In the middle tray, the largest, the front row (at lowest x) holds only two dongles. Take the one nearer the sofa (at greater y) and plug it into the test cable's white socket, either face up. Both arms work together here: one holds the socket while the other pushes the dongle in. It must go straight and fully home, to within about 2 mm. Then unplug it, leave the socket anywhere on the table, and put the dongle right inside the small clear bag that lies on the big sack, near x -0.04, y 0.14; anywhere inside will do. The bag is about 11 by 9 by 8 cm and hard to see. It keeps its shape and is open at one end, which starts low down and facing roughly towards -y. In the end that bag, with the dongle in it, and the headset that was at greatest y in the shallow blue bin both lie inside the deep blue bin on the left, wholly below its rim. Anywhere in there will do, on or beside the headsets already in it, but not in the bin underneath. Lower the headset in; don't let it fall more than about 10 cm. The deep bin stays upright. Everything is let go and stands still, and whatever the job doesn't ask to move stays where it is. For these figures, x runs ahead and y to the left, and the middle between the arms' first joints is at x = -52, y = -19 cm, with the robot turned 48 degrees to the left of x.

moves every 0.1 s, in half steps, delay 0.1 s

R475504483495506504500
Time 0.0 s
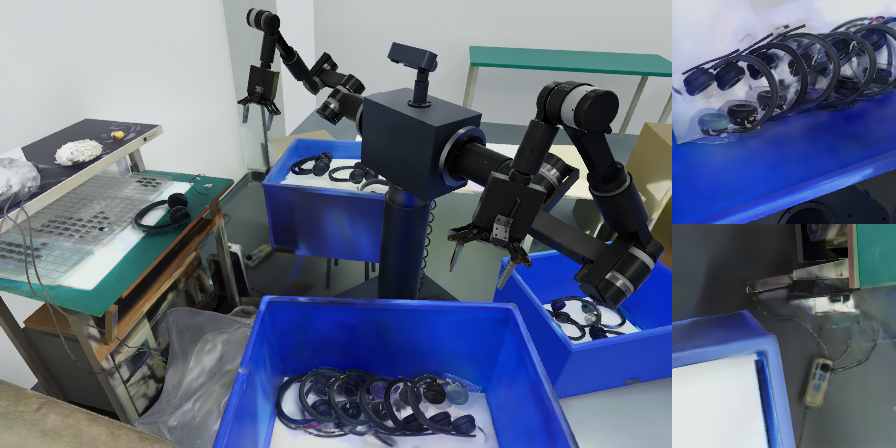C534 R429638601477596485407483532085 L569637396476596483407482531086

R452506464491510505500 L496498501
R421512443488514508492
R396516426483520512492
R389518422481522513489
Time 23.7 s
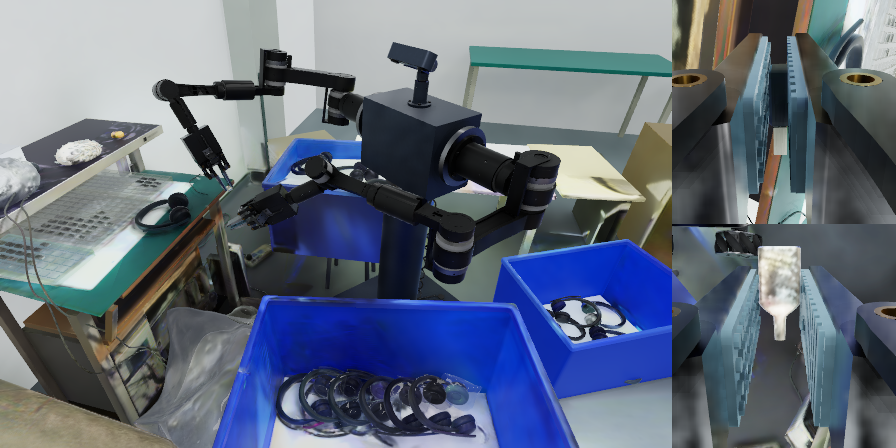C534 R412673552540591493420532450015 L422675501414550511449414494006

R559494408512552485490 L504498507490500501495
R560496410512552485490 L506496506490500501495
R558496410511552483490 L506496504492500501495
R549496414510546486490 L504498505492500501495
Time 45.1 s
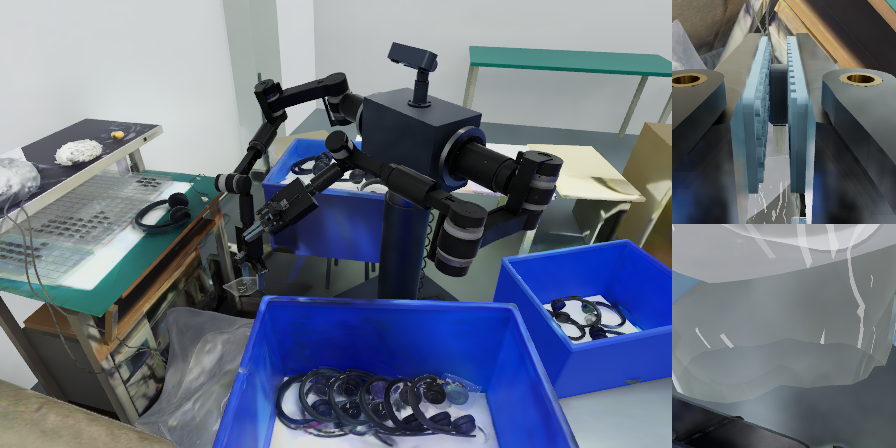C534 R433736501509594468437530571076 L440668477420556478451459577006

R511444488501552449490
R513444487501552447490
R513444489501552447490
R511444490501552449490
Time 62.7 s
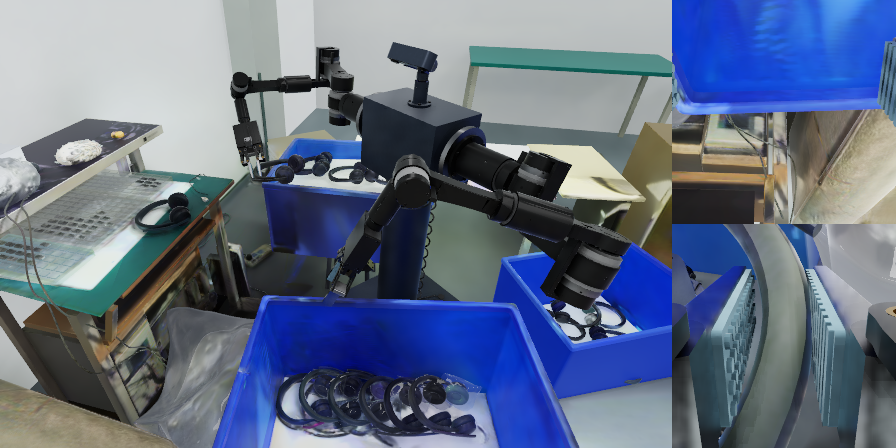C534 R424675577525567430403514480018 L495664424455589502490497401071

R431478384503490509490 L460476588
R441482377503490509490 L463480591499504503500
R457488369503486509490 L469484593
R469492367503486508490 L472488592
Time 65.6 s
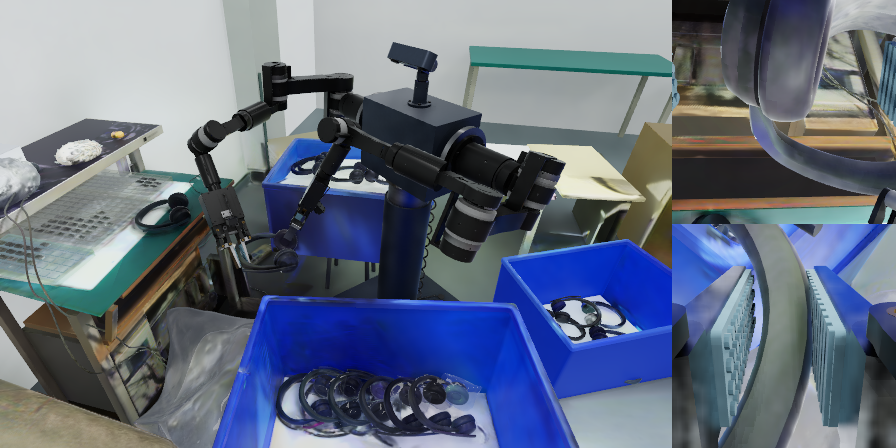C534 R439680462537573443420493440018 L466678492452587502487494401071

L482538502
L485526501
L492516501
L496508501500500500460
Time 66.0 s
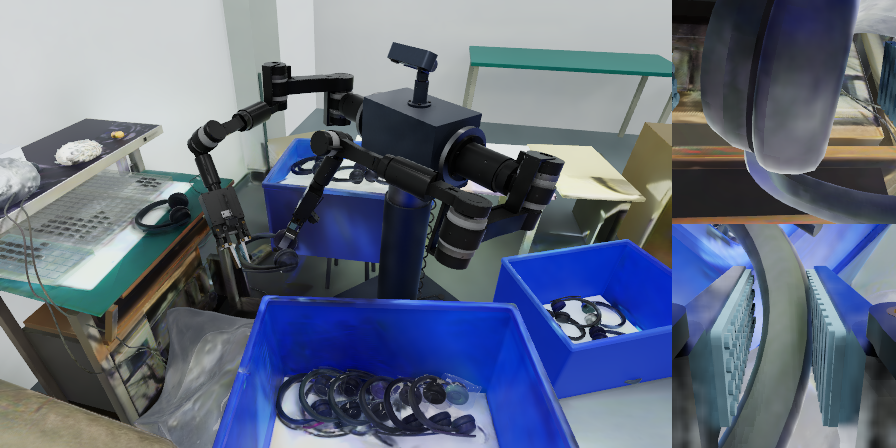C534 R439680462537573443420493440018 L463683492452588502487495401071

L498502501500500500460
L500500500500500500467
L500500500500500500482
L500500500500500500482
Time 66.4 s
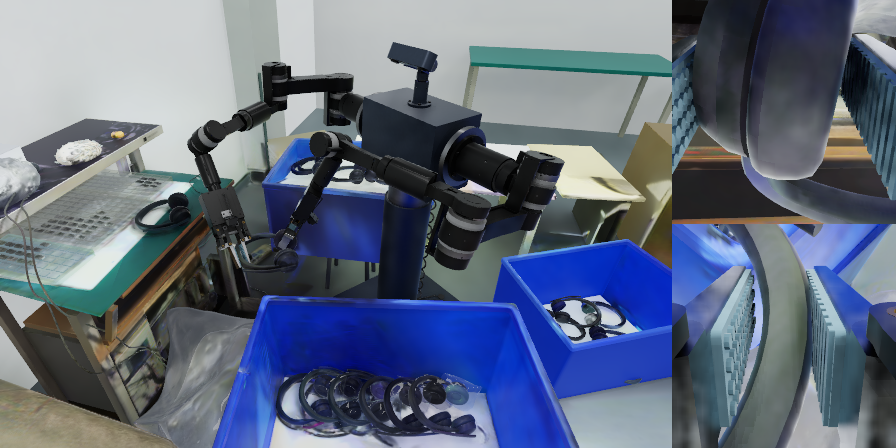C534 R439680462537573443421493439018 L462684492452588502487494401047

L500500500500500500482
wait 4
R500502500500500500526
R502500499500500500526
R500500500500500500524
R500502500499498503507
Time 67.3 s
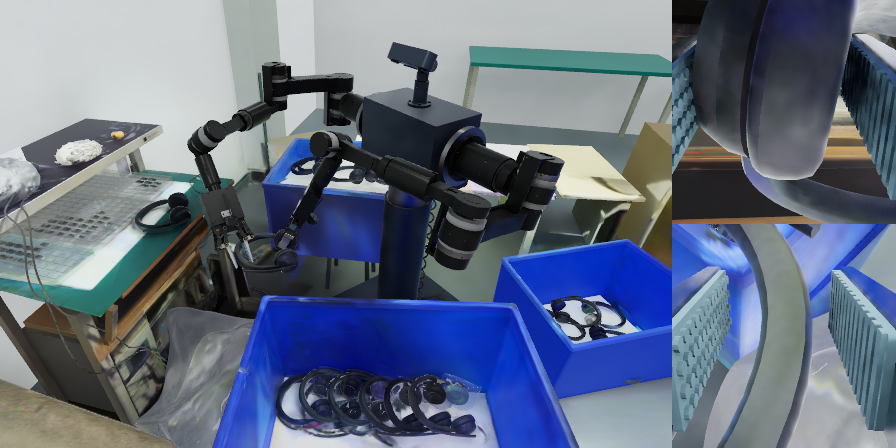C534 R439680462537573443420494440042 L462684492452588502487494401047

hold
hold
hold
R493486511
R486474520
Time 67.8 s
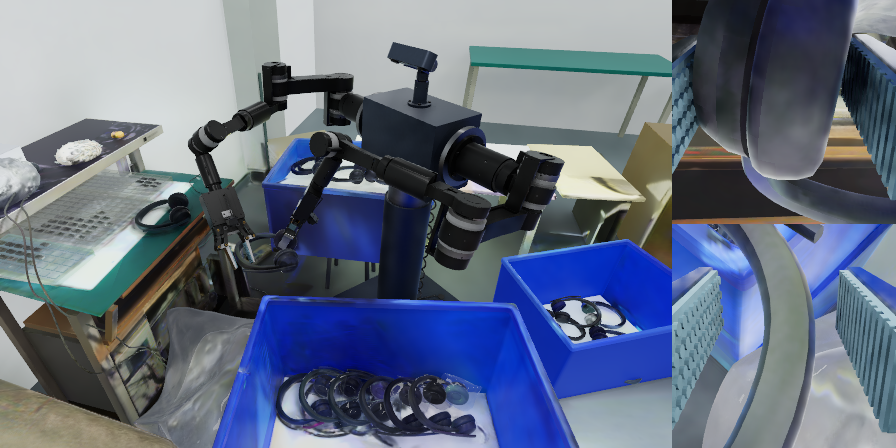C534 R439679463537573443420493440042 L462684492452588502487494401047

R476458534
R471444544
R470446542 L515500476500502500490
R474452536 L530498452
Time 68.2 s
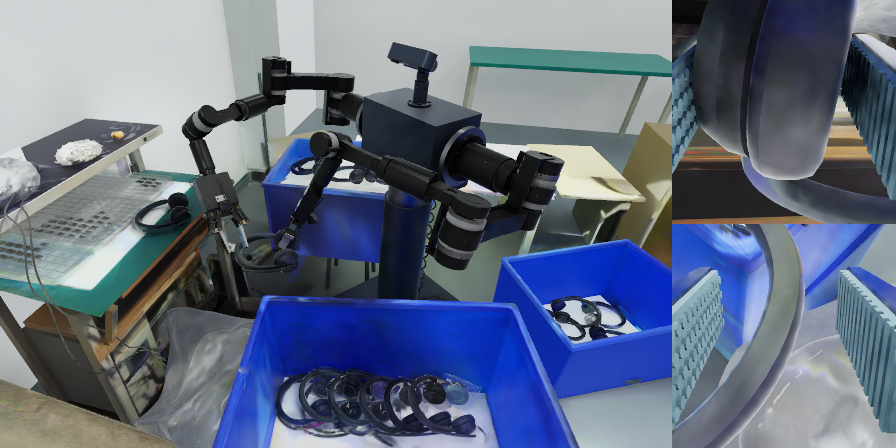C534 R433669471537573443421493440042 L463684491451587502486495401047

R483466525 L550494417499504498490
R489478517 L565492393501506497490
R494490508 L568492384501504497490
L568492384501504497490
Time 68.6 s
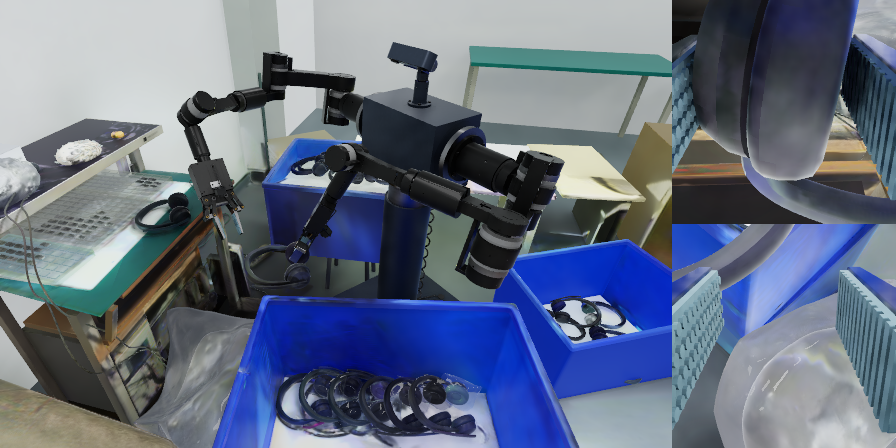C534 R431664475537573443420493440042 L477683470454589504481495402047

L567492382501504497490
L568494384502502499490
L565504382504502499490
L566514384503504497490
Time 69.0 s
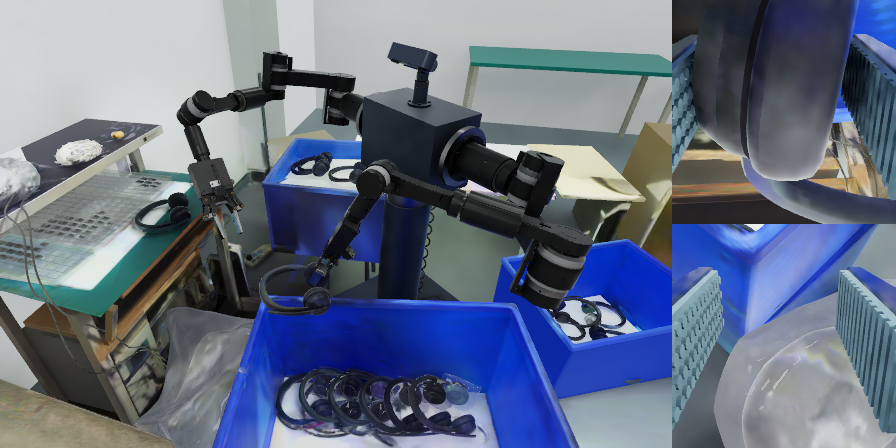C534 R431664475537573443420493440042 L491682446455589507476496403047

L562530386501502497490
L557544389501502497490
L552562393503502497490
L548572399503502497490
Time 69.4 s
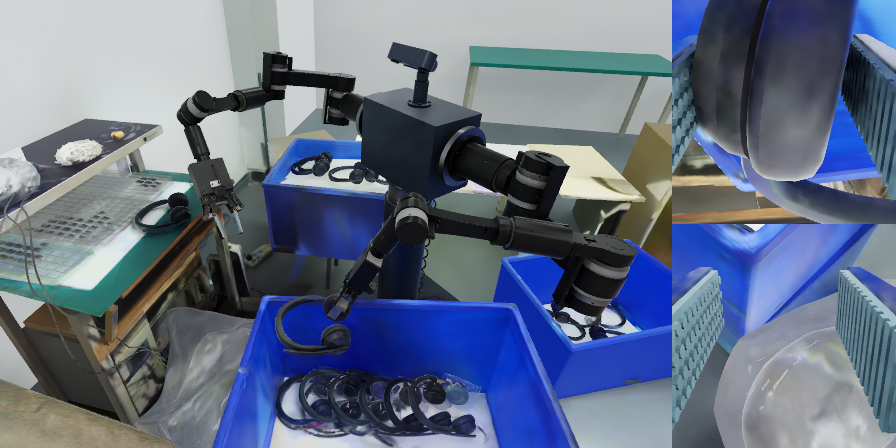C534 R431664475537573443420493440042 L504691424457590510471497404047

L543582405501504497490
L538588409
L533598423503502497490
L529608437
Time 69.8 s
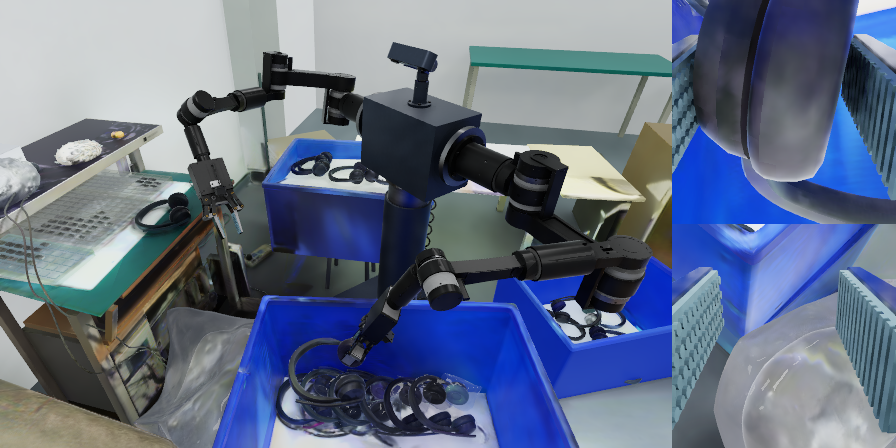C534 R431664475537573443420493440042 L512711404459591512468498405047

L519614457
L513620476
L508624491
L504624499
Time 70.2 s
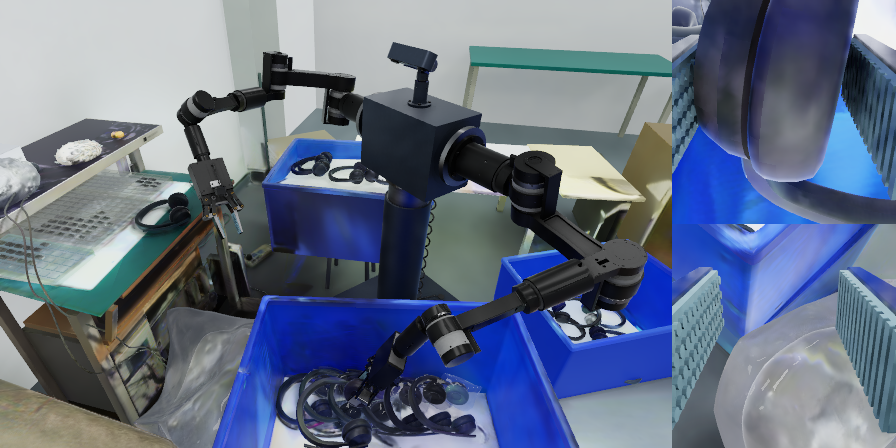C534 R431664475537573443420493440042 L515736397459590513468499405047

L501610502
L501600504
L501572504
L499546504
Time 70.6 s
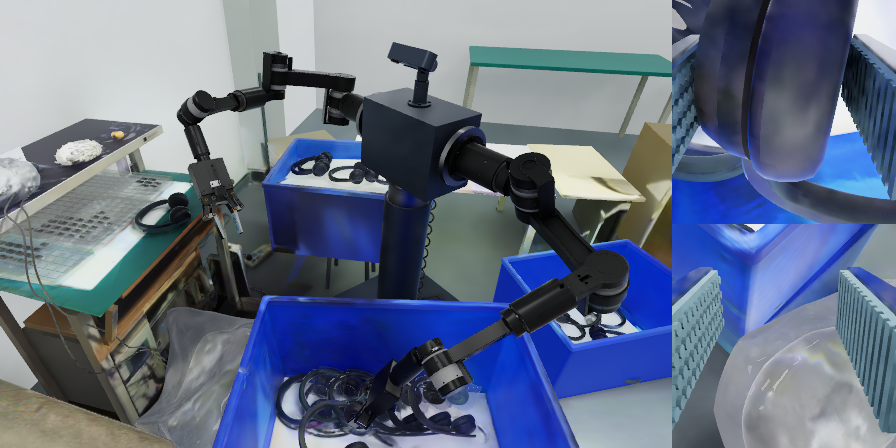C534 R431664475537573443420493440042 L515757397460591513468500405047

L498528501
L501518502
L501508502
hold
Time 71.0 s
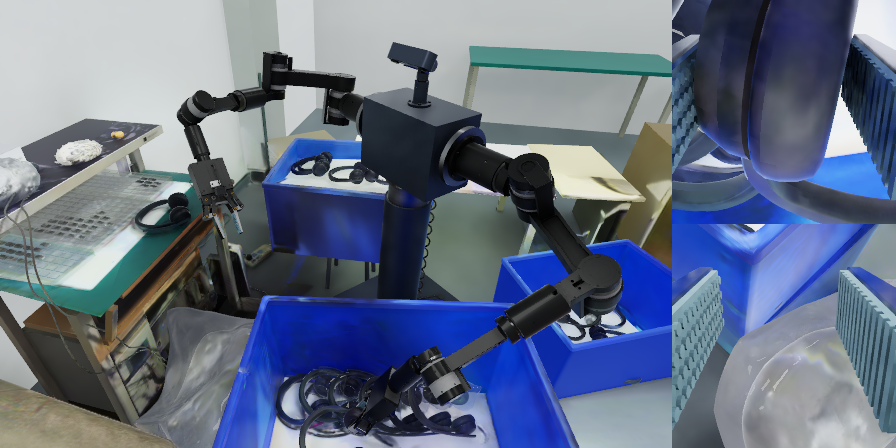C534 R431664475537573443420493440042 L515761398460591513468499405047

hold
hold
L500500500500502500522
L500500500500502500522
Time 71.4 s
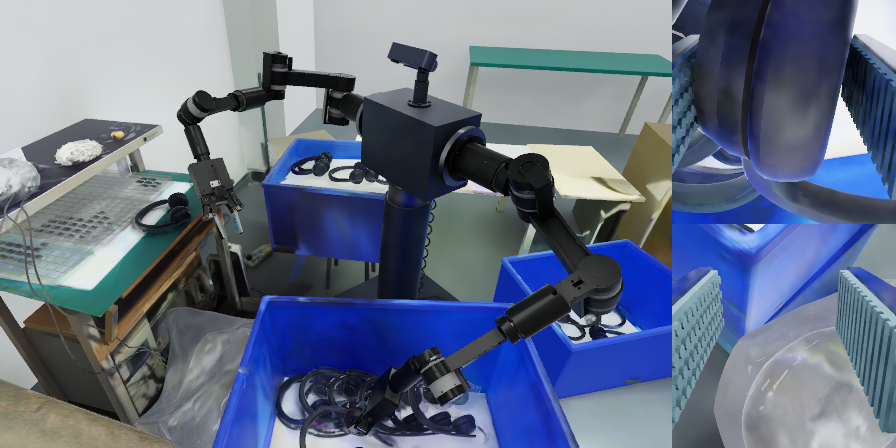C534 R431664475537573443420493440042 L515761397460591513467499406048

L498500501500500500520
L497500499500500500507
hold
hold
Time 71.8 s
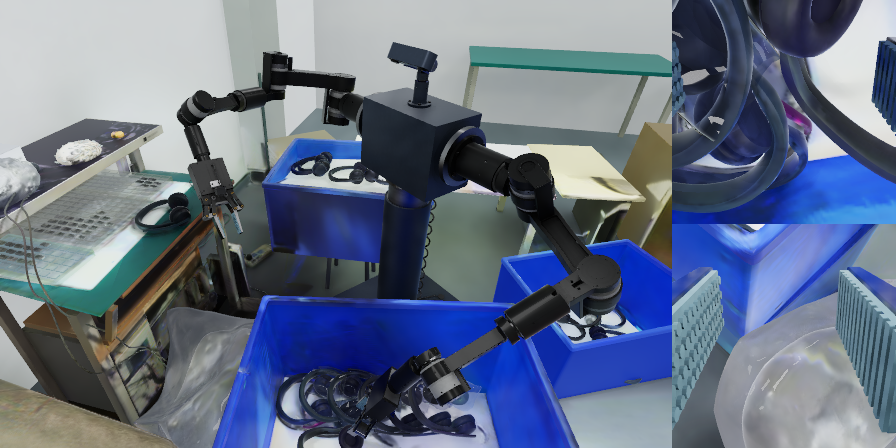C534 R431664475537573443420493440042 L514761397460591513467499406067

hold
L508484497
L515468495
L525444487499500498500
L530424488499498496500
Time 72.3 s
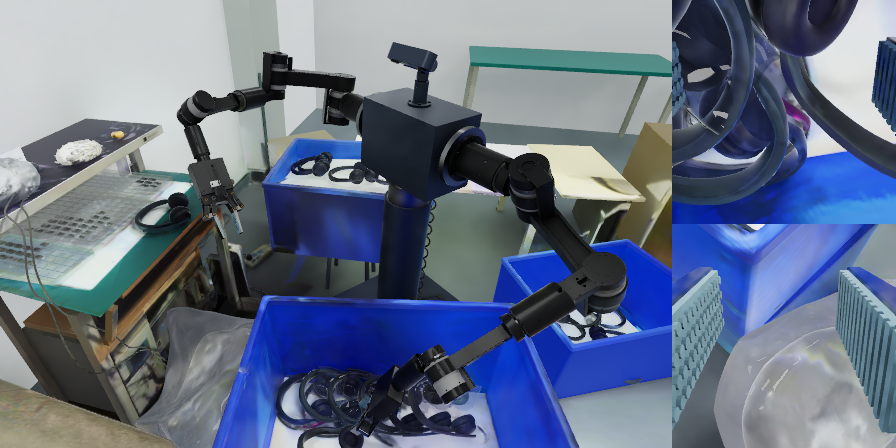C534 R431664475537573443420493440042 L518754397460591513467500406067

L524408479496492482500
L520398472493490468500
L509388471490490459500
L503384472488486453500
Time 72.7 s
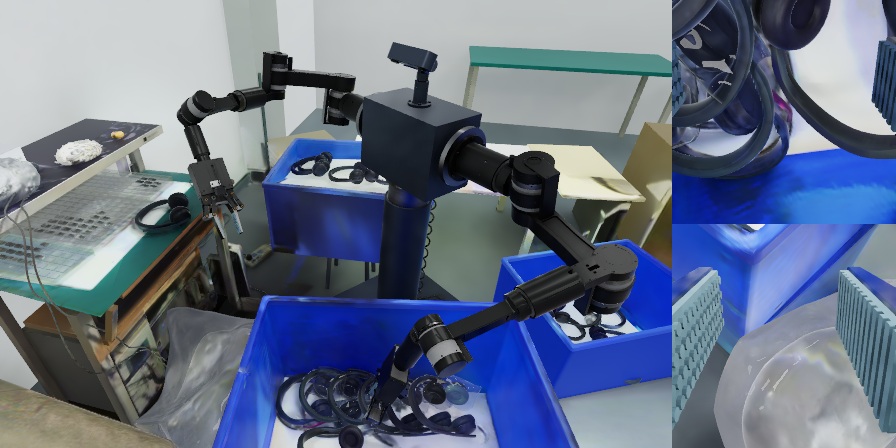C534 R431664475537573443420493440042 L523733392481598508476503403067

L497378472488486453500
L499380473489486451500
L499394479491488456500
L499408484491488463500
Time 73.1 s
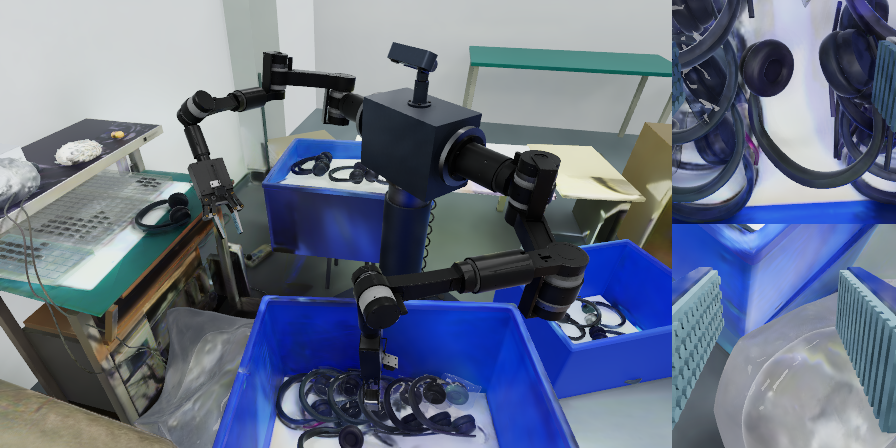C534 R431664475537573443420493440042 L524708386516599499487501401067

L500436487493490473500
L497458497496496482500
L499478498499498492500
L498494501
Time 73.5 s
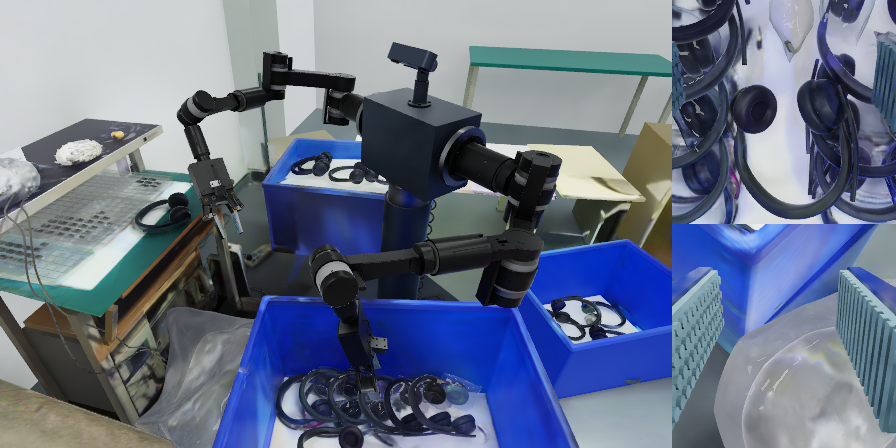C534 R431664475537573443420493440042 L524698383530595497493499400067

hold
hold
hold
hold
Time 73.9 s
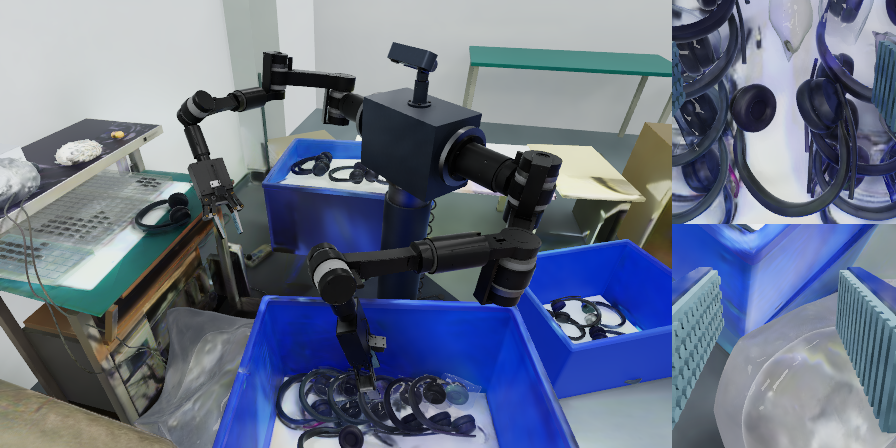C534 R431664475537573443420493440042 L524698383530595497493499400067

hold
hold
hold
hold
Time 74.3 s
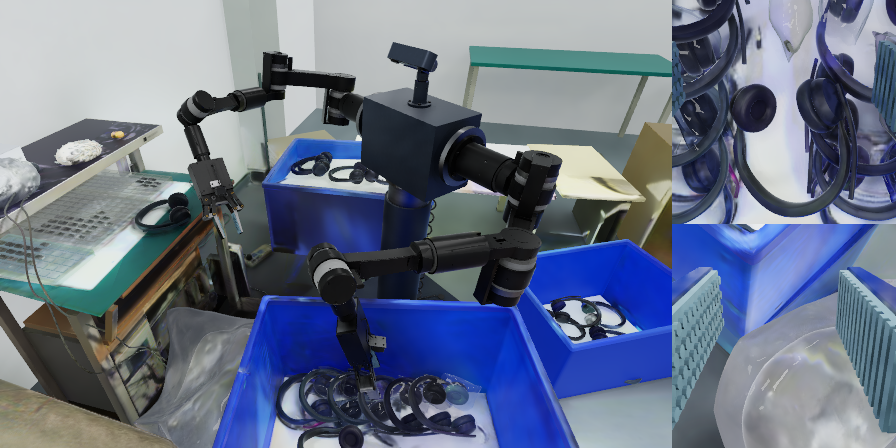C534 R431664475537573443420493440042 L524698383530595497493499400067

hold
hold
hold
hold
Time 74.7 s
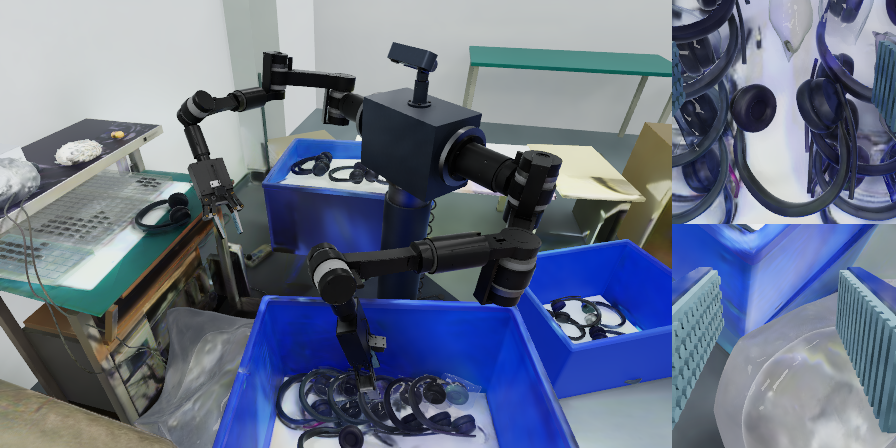C534 R431664475537573443420493440042 L524698383530595497493499400067

done
